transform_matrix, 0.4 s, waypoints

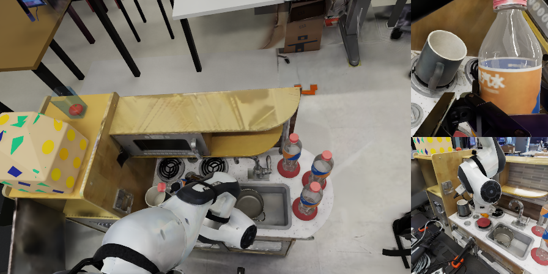R 611 90 218, 51 71 -47, 82 -25 51, 65. Camera 308 -202 1141, 47 22 -85, 11 -97 -19
matrix: -0.245 0.822 0.514 0.611 0.652 -0.253 0.715 0.090 0.717 0.510 -0.475 0.218; gripper: 0.065

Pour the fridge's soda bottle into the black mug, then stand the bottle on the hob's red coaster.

matrix: -0.102 0.901 0.423 0.618 0.212 -0.395 0.894 0.065 0.972 0.181 -0.151 0.212; gripper: 0.024
